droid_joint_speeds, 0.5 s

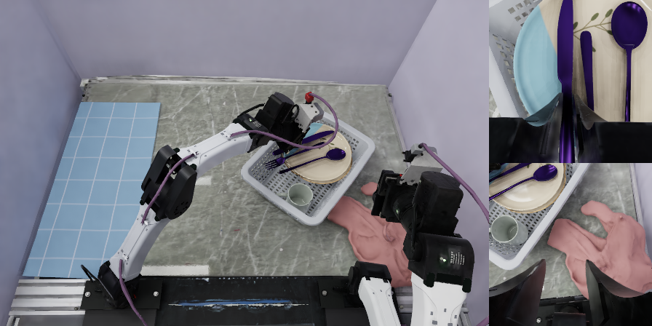R joints -9 33 64 -66 -2 -1, 157 -323 280, 82 -9 -57, -11 -99 -1, 46. L joints -46 136 119 -20 15 13, 413 -171 121, 34 -73 -59, -91 -42 -1, 12. Camera -171 7 961, 52 -2 -86, -1 -100 2

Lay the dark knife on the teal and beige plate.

[0.00, 0.00, 0.00, 0.00, 0.00, 0.00, 0.46, 0.00, -0.01, -0.03, 0.03, 0.01, 0.01, 0.72]
